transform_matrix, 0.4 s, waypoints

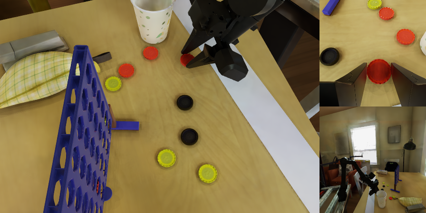R 360 -8 33, 61 -31 -73, -47 -88 -2, 29. Camera 645 225 532, -30 -34 -89, -75 67 0
matrix: 0.634 -0.470 0.614 0.360 -0.357 -0.882 -0.307 -0.008 0.686 -0.024 -0.727 0.033; gripper: 0.029

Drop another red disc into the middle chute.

matrix: 0.586 -0.371 0.720 0.354 -0.241 -0.929 -0.282 -0.003 0.774 -0.008 -0.634 0.040; gripper: 0.025
